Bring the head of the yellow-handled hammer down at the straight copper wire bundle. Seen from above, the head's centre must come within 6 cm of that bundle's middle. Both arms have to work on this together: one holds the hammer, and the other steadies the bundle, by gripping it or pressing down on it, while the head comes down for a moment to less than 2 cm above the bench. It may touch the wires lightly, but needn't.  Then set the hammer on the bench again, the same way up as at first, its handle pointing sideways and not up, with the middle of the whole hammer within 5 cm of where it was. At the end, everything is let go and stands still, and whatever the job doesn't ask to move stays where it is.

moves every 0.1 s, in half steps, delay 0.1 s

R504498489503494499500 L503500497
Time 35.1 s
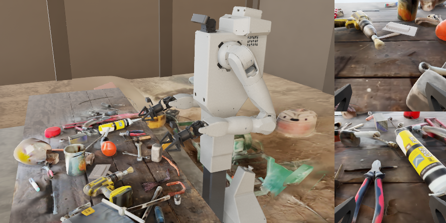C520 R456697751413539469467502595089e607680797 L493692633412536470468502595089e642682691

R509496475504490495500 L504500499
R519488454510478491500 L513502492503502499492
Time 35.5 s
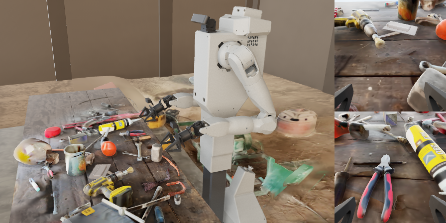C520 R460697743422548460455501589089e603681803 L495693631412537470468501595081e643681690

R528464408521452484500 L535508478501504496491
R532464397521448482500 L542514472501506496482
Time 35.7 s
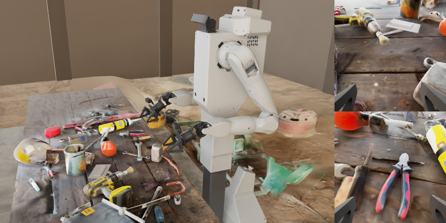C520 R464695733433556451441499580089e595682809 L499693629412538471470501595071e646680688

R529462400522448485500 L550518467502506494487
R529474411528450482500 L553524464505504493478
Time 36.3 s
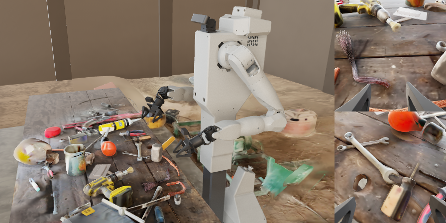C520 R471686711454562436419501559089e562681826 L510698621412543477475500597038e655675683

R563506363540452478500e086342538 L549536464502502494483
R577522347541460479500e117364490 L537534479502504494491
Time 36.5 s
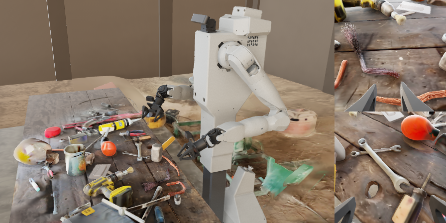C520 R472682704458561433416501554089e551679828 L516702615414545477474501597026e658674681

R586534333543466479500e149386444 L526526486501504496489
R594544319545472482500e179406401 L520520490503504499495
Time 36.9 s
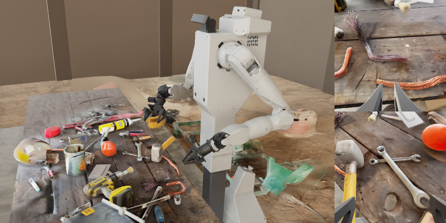C520 R477681690466564431412505548089e534677825 L520706613414547479476501597013e661672679

R603560292541482491500e265446317 L504506501
R600558294538484494500e288450306 L501502504
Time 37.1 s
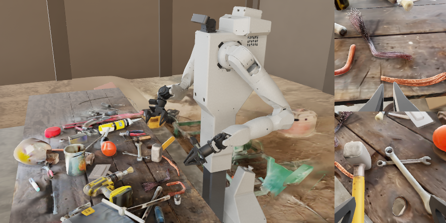C520 R479683685468566432412506546089e528676822 L521706612414547479476501597012e662671678

R594552311535486497495e308448316 Le493506514
R583546332532488501495e327444331 L499500504e490506516
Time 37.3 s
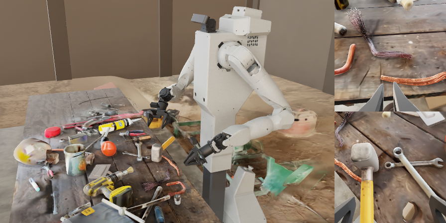C520 R484685676472569433411507544087e519675815 L521706613414547480477501597012e662671679

R564538366529490502500e353448357
R549532397526492505500e380452383 L496500505
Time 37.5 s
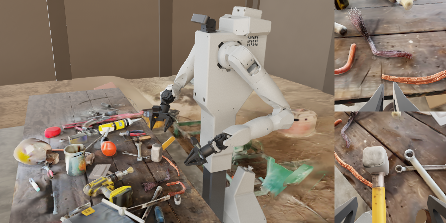C520 R488687668474572435410506543084e512674808 L522706612414547479477501597012e661671679

R536524423520494505500e409460410
R521512448513496505500e435470437
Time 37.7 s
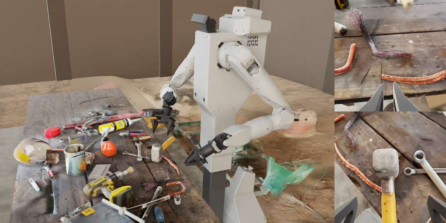C520 R492690663475575439409503542084e506671802 L522706612414547479477501597012e661672680

R507502468507498505500e463482461
R494494487
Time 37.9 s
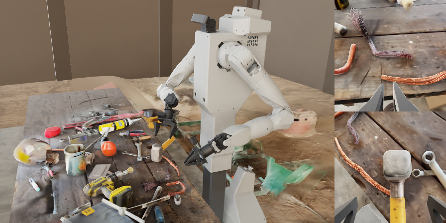C520 R493690659475577441408501540084e502669797 L521706612414547479477501597012e661672680

R495496496
hold
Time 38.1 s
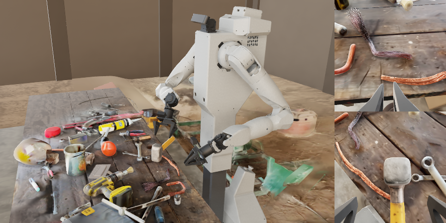C520 R492689658475576441409501540084e501669796 L521706612414547479477500597012e661672680

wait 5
R499506497 L492502504
R499510497 L487504508500502500500
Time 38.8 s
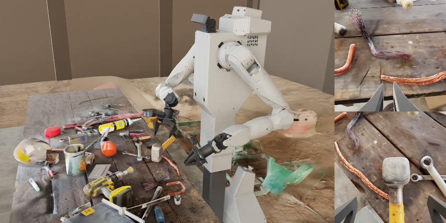C520 R492689658474576441409500541084e501669796 L521706612414547479477500597012e661672680

R494516494500498500500e461468501 L471508515500506500500
R491520490e449460499 L460512524500506500500
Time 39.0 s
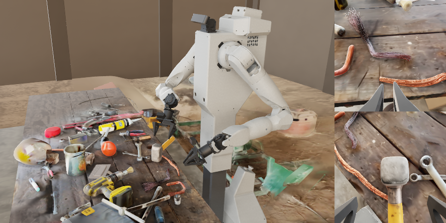C520 R493692658474577441409501541084e499667796 L519707614414547480478500597012e659673680

R476528485501496503500e450458493 L452518528500508500500
R455524478498500506500 L450520527500508500500
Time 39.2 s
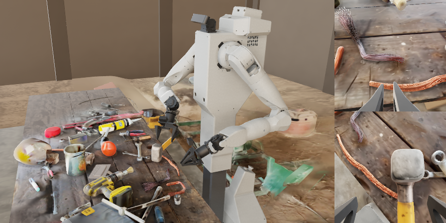C520 R493696657476577441408501539084e495664796 L514709618413547483481499598012e657675679

R467532473 L466528513
R485538471e480486474 L477532505
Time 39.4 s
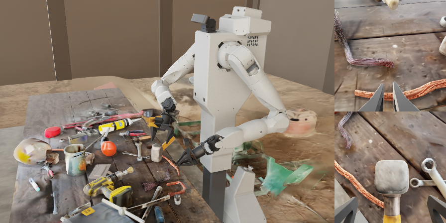C520 R486698655473576441409499540084e493663795 L510712620413547486483499599012e654676678

R499536472501498498490e478484471 L492528499
R495520471500496500490 L498524499
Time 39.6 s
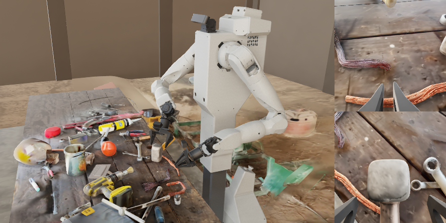C520 R489706653476578442408501539080e492662793 L509715620413548485483499598012e653677678

R483498475497500501492 L498516499
R491500484 L498514499
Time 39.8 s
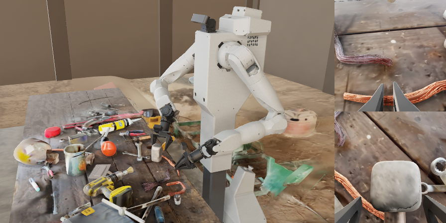C520 R486705651474577441408499539073e490661791 L509717620413548485483499599012e652677678

R501502490498498499460e484486490 L499508497
R503502492498498499460e482482491 L503506499
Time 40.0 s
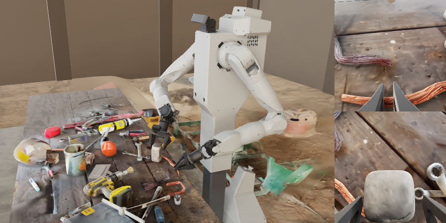C520 R486705650474577441408500540065e490660790 L509717620413547485483500599012e652677678

R499498496500498500460 L503506499
R499494496500500500460 L503506499
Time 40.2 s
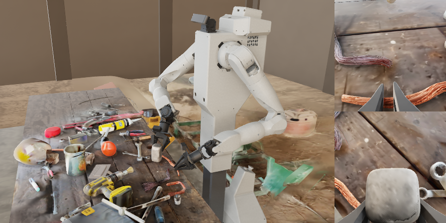C520 R486706650475577441408500539050e488659790 L509717620413547485483500599012e652677678

R501494496500500500460 L503506499
R502494494500500500460 L503506499
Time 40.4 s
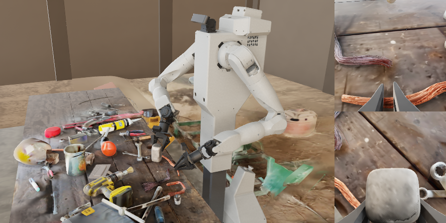C520 R486706650475577441408500539050e488659790 L509717620413547485483500599012e652677678

R502496494 L503504499
R502496494 L502504501
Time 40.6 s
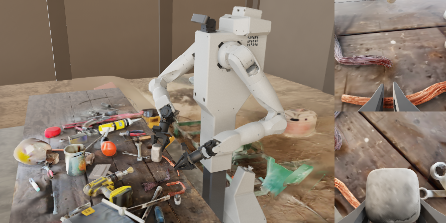C520 R486706650475577441408500539050e488659790 L509717620413547485483500599012e652677678

R501496496 L503504499
R501496496 L503504499
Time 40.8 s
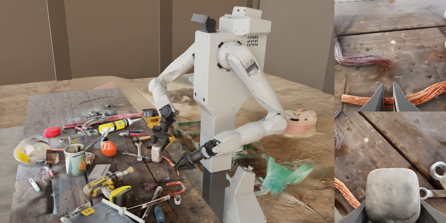C520 R486706650475577442408500539050e488659789 L509717620413547485483500599012e652677678

R501498498
hold
R501488498
R501480498
R498458499498496499490 L500504500
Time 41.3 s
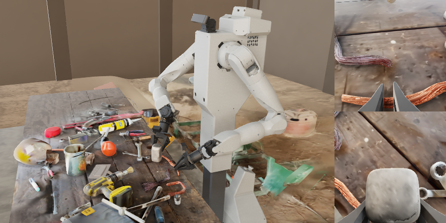C520 R486706650475578442408500540050e488659789 L509717620413547485483500599012e652677678

R496434499497492501490e467464503
R505402487495480502490e448440498 L502506501
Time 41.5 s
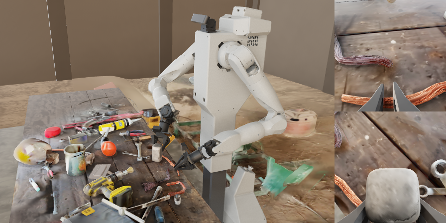C520 R488706652479581445407501537050e486657790 L509717620413547485483500599012e652677678

R505368468490472505490 L502506501
R520364437485468507490 L502506501
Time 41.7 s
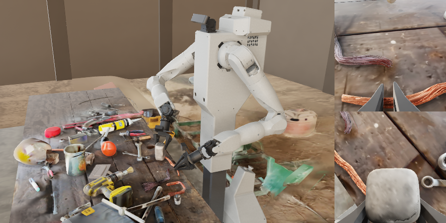C520 R492703654488583446404503526050e482652790 L509717620413546485483500599012e652677678

R538378416480470510490e446428436 L500506500
R549414415483476507490e455438429 L500506500
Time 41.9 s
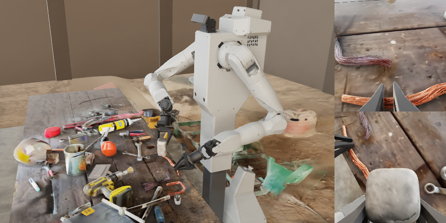C520 R494696650490582444402501519050e479648787 L509717620413546485483500599012e652677678

R560436426487478502490 L502506501
R540444440487488502490 L502506501
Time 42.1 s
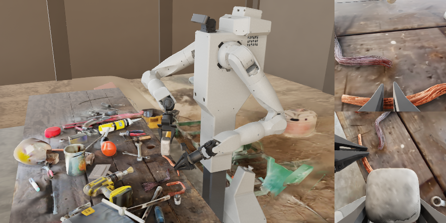C520 R503694644497582442400502508050e476644780 L508717619413546485483500599012e652677678

R515444452485498505490 L502506501
R489446464485504505490e486476480 L502504501
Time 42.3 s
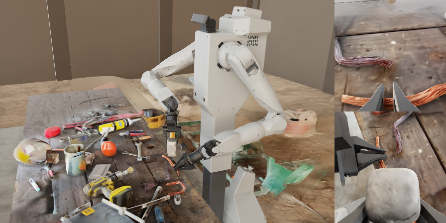C520 R507693642499581442400503505050e475644777 L508717619413546485483500599012e652677678

R478448471485506505490e485474488 L502504501
R482448472486504504490 L502506501
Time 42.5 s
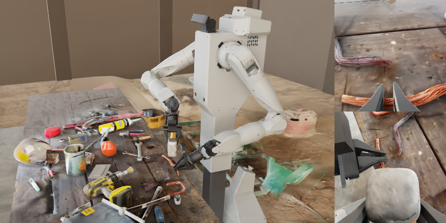C520 R506694642498582443400502506050e475643776 L508717619413546485483500599012e652677678

R483442469486502504490 L502504501
R485442469484502503490 L502504501
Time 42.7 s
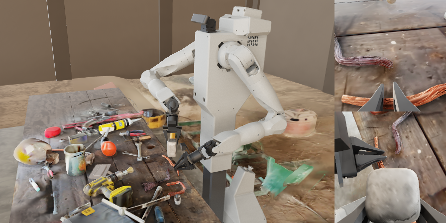C520 R506694642498582443400501506050e474642776 L508717619413546485483500599012e652677678

R485442469484502503490 L502504501
R486450474486502504490 L502506501
